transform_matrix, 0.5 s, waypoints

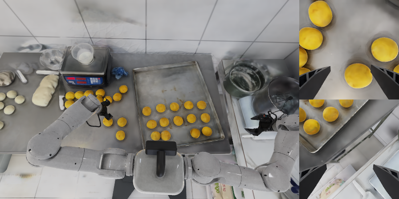R 284 -607 155, 27 34 -90, 79 -61 0, 89. L 332 354 95, 16 -13 -98, -68 -74 -1, 86. Camera -14 49 1135, 41 1 -91, 5 -100 1
right matrix: 0.548 0.792 0.269 0.284 0.713 -0.611 0.344 -0.607 0.437 0.004 -0.900 0.155; gripper: 0.089
left matrix: 0.718 -0.678 0.158 0.332 -0.665 -0.735 -0.133 0.354 0.207 -0.010 -0.978 0.095; gripper: 0.086

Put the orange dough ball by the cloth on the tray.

right matrix: 0.550 0.791 0.269 0.284 0.713 -0.612 0.343 -0.608 0.436 0.004 -0.900 0.155; gripper: 0.090
left matrix: 0.717 -0.680 0.151 0.529 -0.665 -0.733 -0.142 0.295 0.207 0.002 -0.978 0.092; gripper: 0.087
